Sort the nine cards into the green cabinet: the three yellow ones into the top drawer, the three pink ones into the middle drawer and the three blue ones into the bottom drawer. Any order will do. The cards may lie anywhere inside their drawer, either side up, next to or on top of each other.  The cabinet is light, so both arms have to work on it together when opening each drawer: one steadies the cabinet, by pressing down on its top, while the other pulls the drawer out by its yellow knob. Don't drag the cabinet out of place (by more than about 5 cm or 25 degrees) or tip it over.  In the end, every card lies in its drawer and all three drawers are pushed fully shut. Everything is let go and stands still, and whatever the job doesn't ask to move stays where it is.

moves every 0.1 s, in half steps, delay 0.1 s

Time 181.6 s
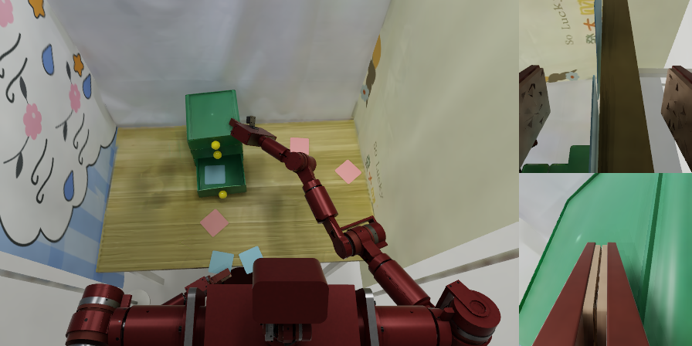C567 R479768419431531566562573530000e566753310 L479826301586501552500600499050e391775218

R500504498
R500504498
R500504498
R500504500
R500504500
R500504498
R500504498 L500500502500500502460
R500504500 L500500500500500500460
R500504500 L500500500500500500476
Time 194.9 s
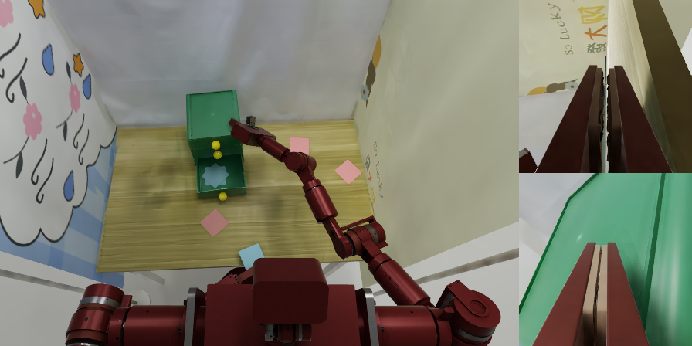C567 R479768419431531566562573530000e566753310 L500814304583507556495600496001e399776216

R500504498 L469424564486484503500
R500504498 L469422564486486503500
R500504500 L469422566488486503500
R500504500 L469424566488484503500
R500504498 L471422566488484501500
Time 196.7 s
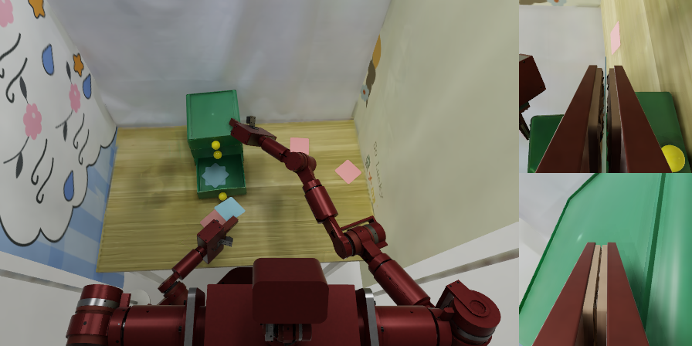C567 R479768419431531566562573530000e566753310 L481793348556530577492594468001e400782235

R500504500 L434570691469452506500e614536628
R500504498 L452560667462454499500e620518634
R500504498 L484544627462464493500e610500625
R502504498 L509526585469476491500e586488597
R500504498 L515512543480488494500e553488561
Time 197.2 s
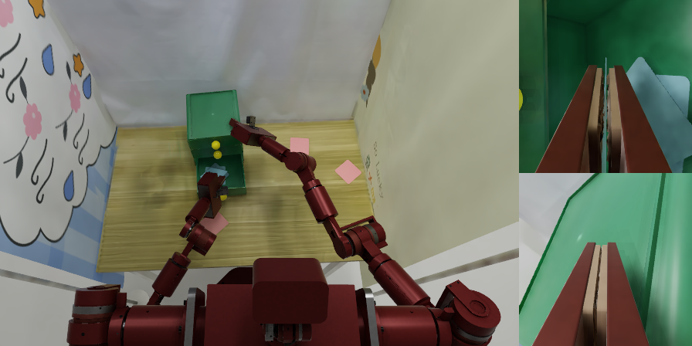C567 R479768419431531566562573530000e566753310 L471809387527557578510578439001e425788262

R500506500 L509500515494496498500e520494522
R500504500 L502498502
hold
R500504498
R500504498
R500504498
R500504498
R500504500
R500504500
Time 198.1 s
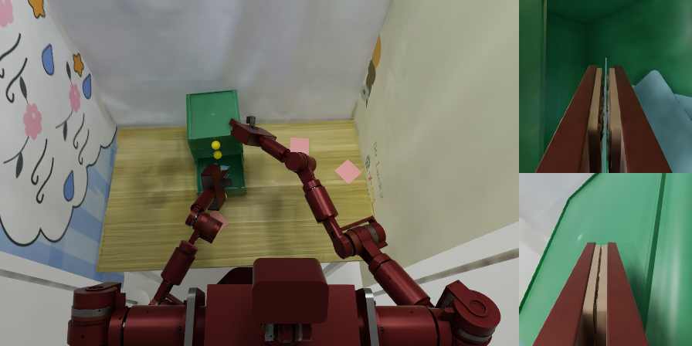C567 R479768419431531566562573530000e566753310 L472808389526559577512577437001e430786268

R500504498 L500500500500500500530
R500504498 L500500500500500500530
R500504498 L500500500500500500509
R500504500
R500504500
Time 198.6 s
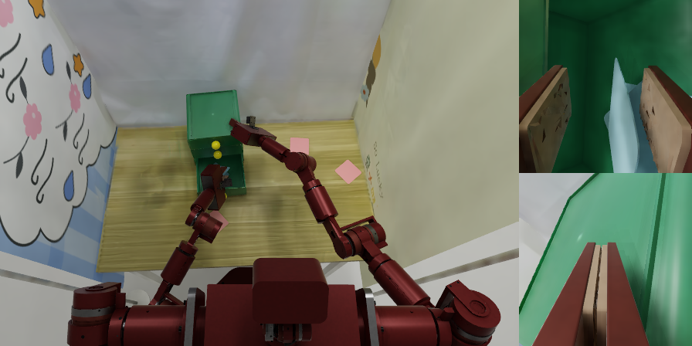C567 R479768419431531566562573530000e566753310 L472808389526558577512577437030e430786267

R500504498
R500504498 L489470467
R502504500 L477438432
R500504498 L479426440498500500470e463504487
R500504498 L485422459498500500470e460502519
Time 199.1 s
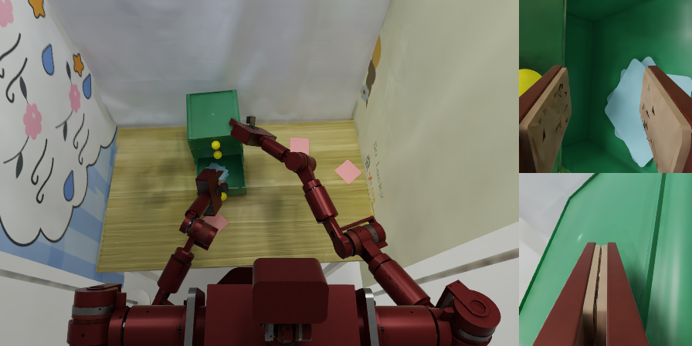C567 R479768419431531566562573530000e566753310 L469798379526560576513576436004e429787264

R500504500 L491454481
R500504498 L498490498
R500504498
R500504500
R500504500
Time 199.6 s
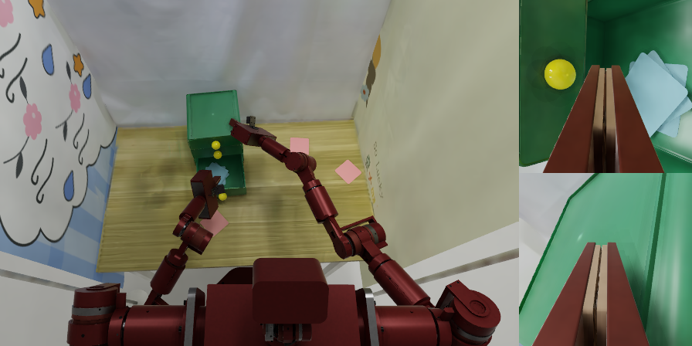C567 R479768419431531566562573530000e566753310 L467792377526559576512576437000e424787265

R500504498
R500504498
R500506498
R500504498 L496512496500498502500e495502494
L489538483497490508500e486502481
R500504500 L481564468497484516500e477504468
R500506500 L479574456498484520500e471504458
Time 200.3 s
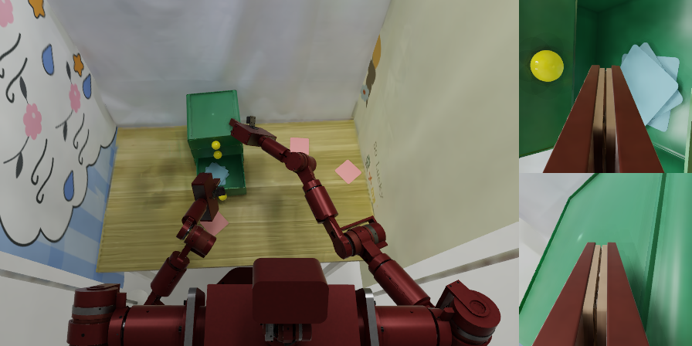C567 R479768419431531566562573530000e566753310 L465799374517561577513576436000e422787262

R500504498 L484568451502486520500e470502455
L492552453505490516500e473500462
R500504498 L497532468503496510500e482500474
R500504500 L499512488e493500489
R500504500
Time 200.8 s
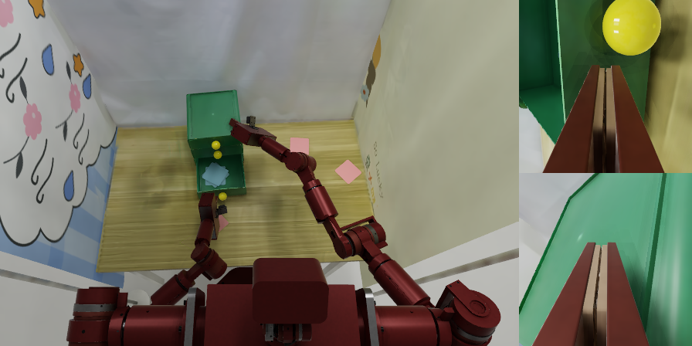C567 R479768419431531566562573530000e566753310 L463810364504561579509579439000e417788254

R500504498
R500504498
R500506498
R500504498
hold
R500504500
R500504500
R500504498 L494514500502498504500e494500500
R500504498 L486538503505496512500e486500505
R500504498 L482540503505496516500e483498507
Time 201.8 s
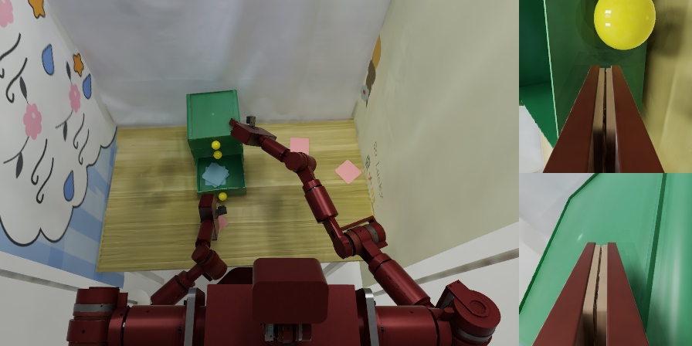C567 R479768419431531566562573530000e566753310 L462814364500560580507580441000e416788254

R500504500 L490516501501500508500e494500503
R500504500
R500504498
R500504498
R500504498
R500504498
R500504500
R500504500
R500504498
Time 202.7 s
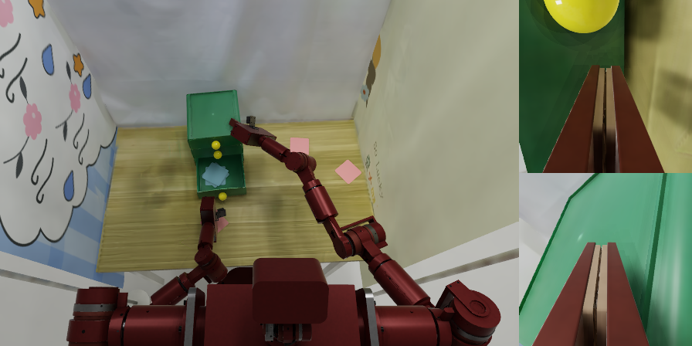C567 R479768420431531566562573530000e566753310 L461817364497559581503581441000e414787257

R500504498 L498506522e503500518
R500504498 L492512576500502502500e501498562
R500504498 L479510633e501490608
R500504500 L467496662e499478630
R500504500 L464484652502498498500e500470620
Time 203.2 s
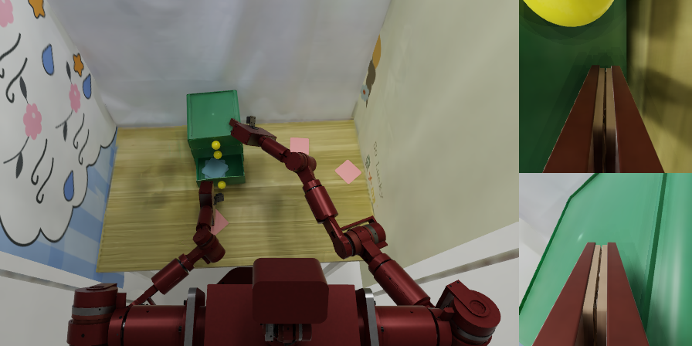C567 R479768419431531566562573530000e566753310 L456820388498560580502580440000e414786270

R500504498 L472480602e499476580
R500504498 L489486539e501490532
R500504498 L499494508
R500504500
R500506500
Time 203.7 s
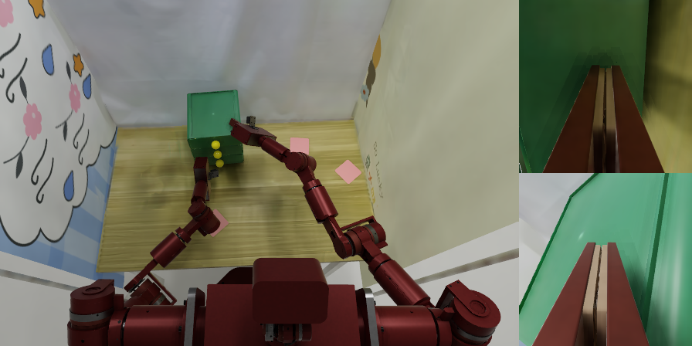C567 R479768420431531566562573530000e566753310 L452817402497559581503581441000e414782284

R500504498
R500504498
R500504498
hold
R500504500
R500504500 L507472468
R500504498 L513442437
R500504498 L507464458
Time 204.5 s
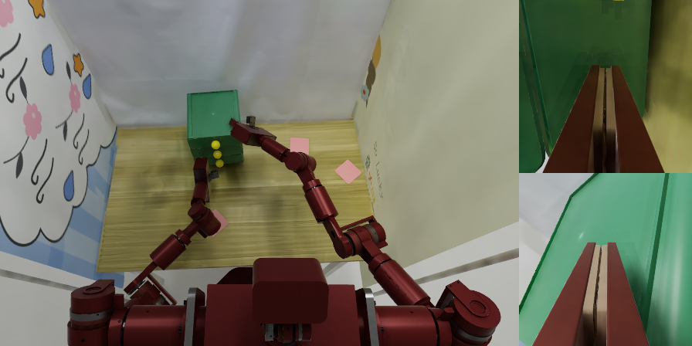C567 R479768420431531566562573530000e566753310 L454810395497558581503581442000e414783282

R502504498 L501494490
R500504498
R500504500
R500504500
R500504498
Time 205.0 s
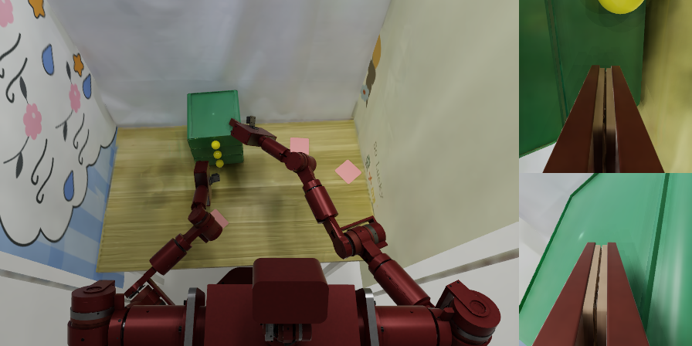C567 R479768419431531566562573530000e566753310 L455809394498558581503581442000e413784279

R500504498
R500504500
R500504500 L500506496500498494500e497502494
R500504498 L503518482500498476500e476506476
R500504498 L505530464500498456500e452508452
R500504498 L504532446499498444500e435508433
R500504500 L506524432495498435500e426502422
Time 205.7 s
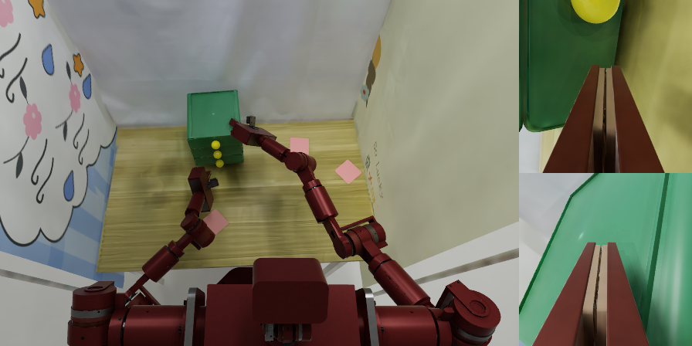C567 R479768419431531566562573530000e566753310 L456814387514557581529576442000e405785270

R500504500 L506510426493498433500e426494420
R500504498 L504498428493498439500e432488426
R500504498 L503490440492498451500e447486441
R500504498 L501492462494500471500e469490465
R500504498 L499498486499500490500e487496487
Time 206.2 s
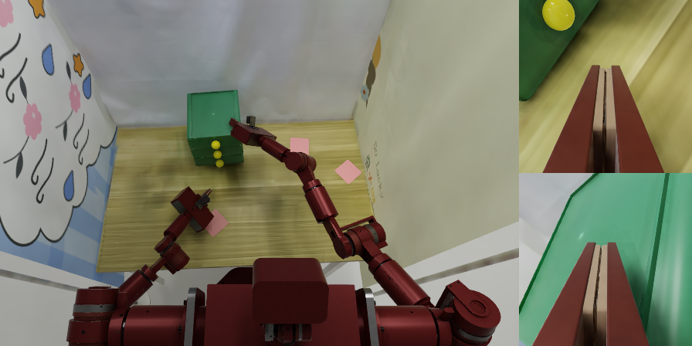C567 R479768419431531566562573530000e566753310 L458813371539548578562549439000e390783255

R500504500
R500504500
R500504498
R500504498
R500504498
R500504498
R500506498
R500504500
L514512475493502487500e487494491
R500504498 L537534421477508460500e459480465
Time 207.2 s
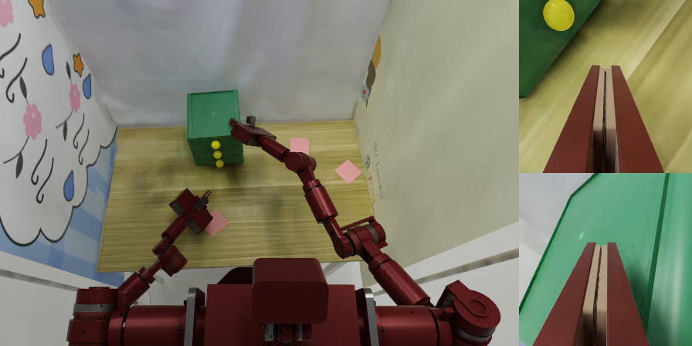C567 R479768420431531566562573530000e566753310 L458814369542548577565544438000e387782251

R500504498 L544544379467510443500e440470447
R500504498 L530532398472504456500e451472458
R500504500 L510514455487502483500e479488482
R500504500 L501504492
R500504498
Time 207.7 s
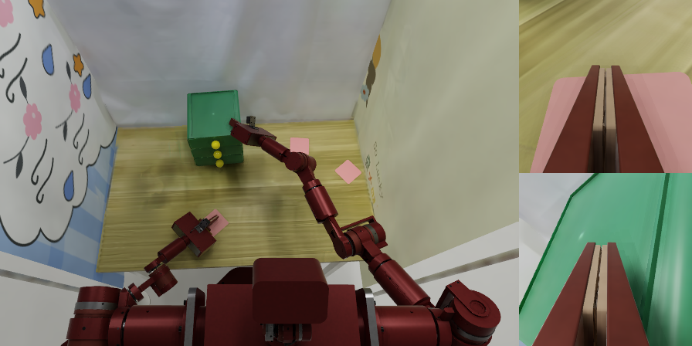C567 R479768420431531566562573530000e566753310 L465821349559546566570511429000e379777245

R500504498
R500504498
R500504498
R502504500
R500504500
R500504498
R500504498 L502504506e504502504
R500504500 L505514518e509506517
R500504500 L506514523e508506521
R500504498 L503506512e505504510
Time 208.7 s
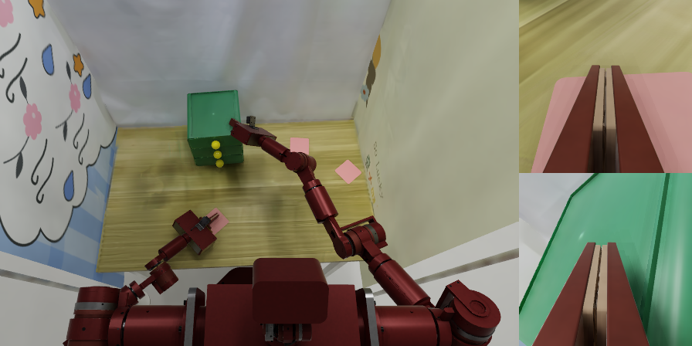C567 R479768420431531566562573530000e566753310 L466822353560545566570511429000e379778246

R500504498
R500504498
R500504500
R500504500
R500504498
R500504498
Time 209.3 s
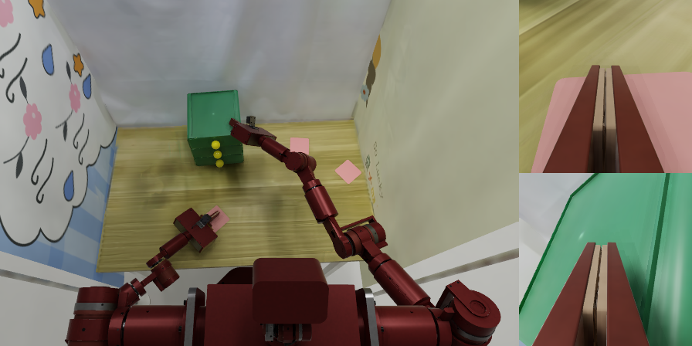C567 R479768419431531566562573530000e566753310 L466822354560545567570511430000e380778245

R502504500
R500504498
R500504498 L496502496e503500490
R500504498 L487500483502496498500e503498468
L475500464502490494500e503492440
R500504500 L464502447502490496500e503486418
R500504500 L456502430500488496500e504476404
R500504498 L450502420498488498500e505466394
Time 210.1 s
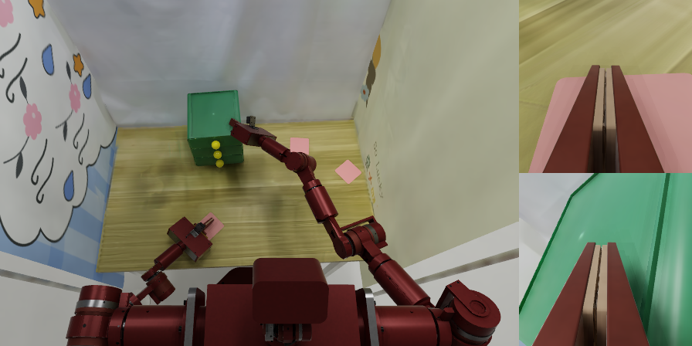C567 R479768419431531566562573530000e566753310 L458822343556541572576509436000e381775230

R500506498 L449504410498492502500e505456392
R500504500 L451504408496492502500e504448398
L457504410496494504500e503444410
R500504498 L464502419496498504500e502446426
R500504498 L473502436e500456446
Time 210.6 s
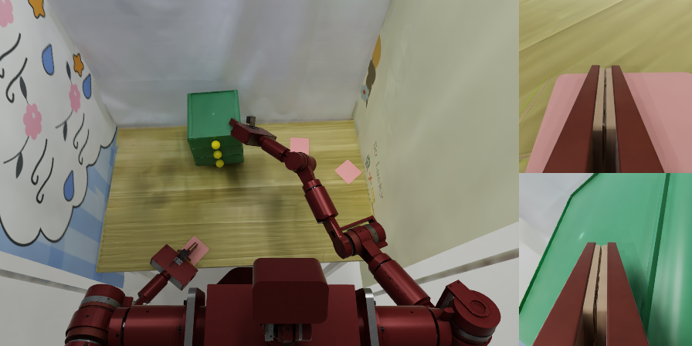C567 R479768420431531566562573530000e566753310 L446822320551544574579510440000e382764207

R500504498 L483502461496500502500e503474468
R500504498 L495502484e503490486
R500504500
R500504498
R500504498
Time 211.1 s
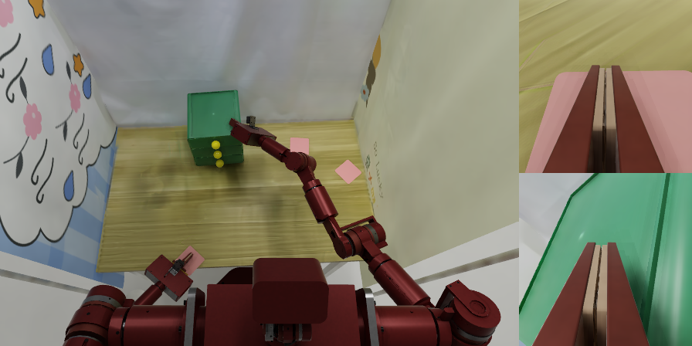C567 R479768419431531566562573530000e566753310 L444822315550546573579510440000e382759201

R500506498
R500504500
hold
R500504498
R500504498
R500504498 L497500492
R500504498 L495500486
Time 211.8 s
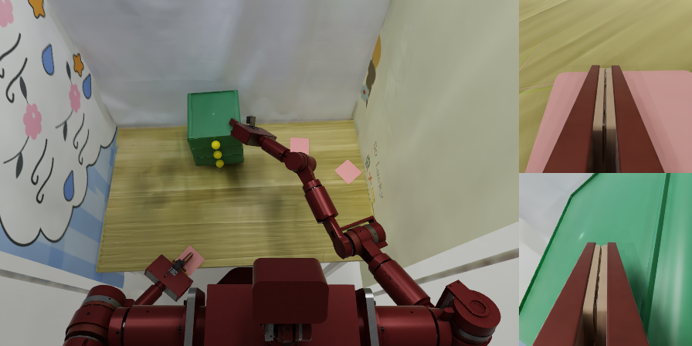C567 R479768419431531566562573530000e566753310 L444822314550546573579509440000e382758201

R500504500 L497500484
R500504500 L499500492
R500504498
R500504498 L500472500
R502506500 L500442500
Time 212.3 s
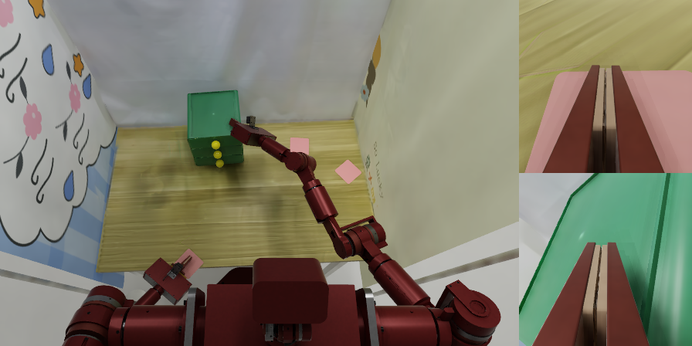C567 R479768419431531566562573530000e566753310 L443821312549547573579510440000e381756199

R500504500 L500462500
L500492498
R500504498
R502504498
R500504498
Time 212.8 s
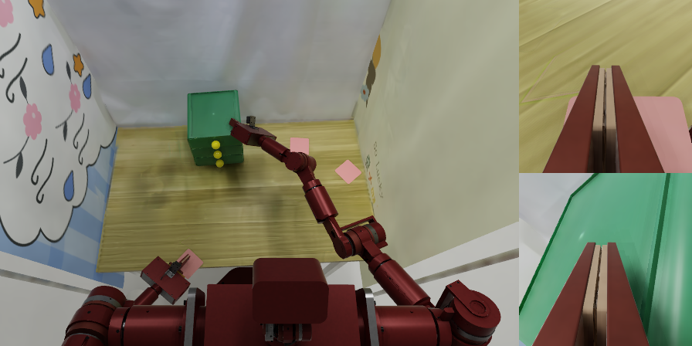C567 R479768419431531566562573530000e566753310 L443815312550546573579510440000e379754198

R500504498
R500504500
R500504500
R500504498
R500504498
R502490500509500491500e500504498
R504458500530500474500e501512492
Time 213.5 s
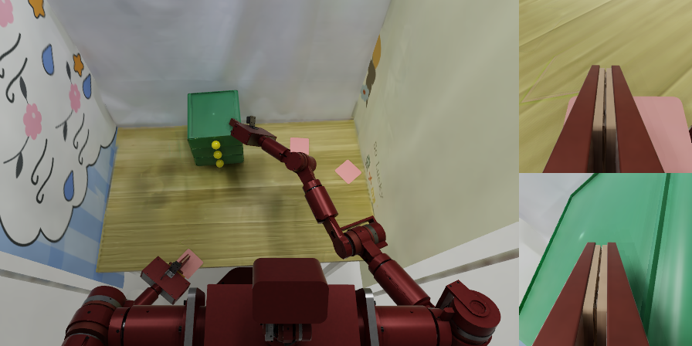C567 R479768419432532566564570532000e566753310 L443815312550546573579510440000e379754198

R504450498534500473500e501514490
R502474498517500487500e500508494
R502496498
hold
hold
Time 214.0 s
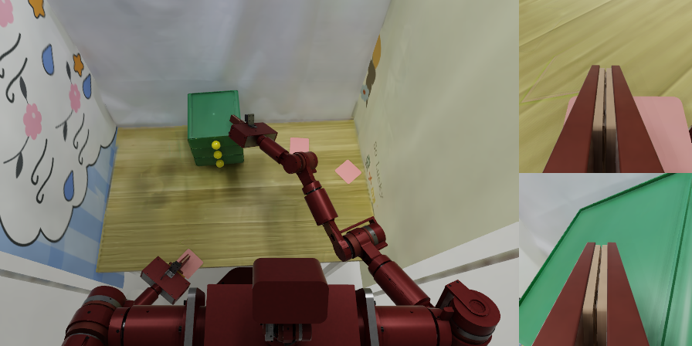C567 R480762419436529571572556541000e566755308 L443815312550546573579510440000e379754198

hold
R502500502e500500500
R510504505e500502498
R521512512502502496500e500504494
R531518517504502494500e501506492
R539524519506502495500e501508490
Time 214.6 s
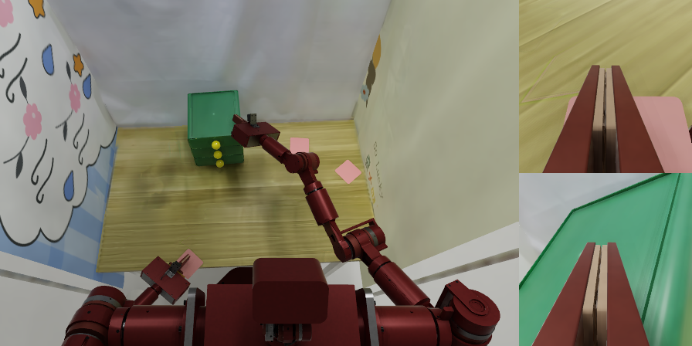C567 R484764421437529572574553543000e566756307 L443815312550546573579510440000e379754198

R548532522505504492500e501510488
R556542523505506490500e501510488
R564550523505506488500e503512486
R573560520503506486500e503512486
R577568518503508484500e503514484
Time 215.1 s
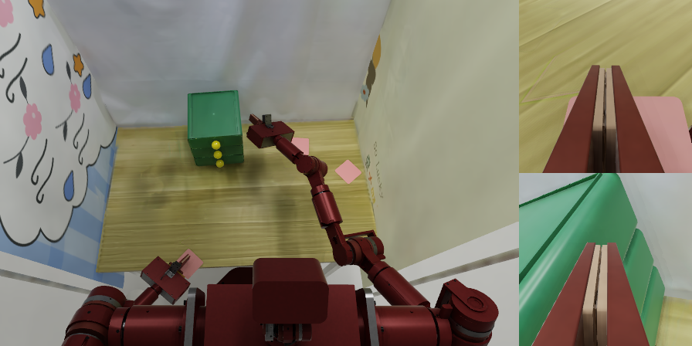C567 R500776427444532576580542542000e567758304 L443815312550546573579510440000e379754198

R581578515503508484500e505514484
R584582509501506482500e505514484
R582588503499506482500e505512484
R581590497499506482500e505512484
R577590490497506484500e507514485
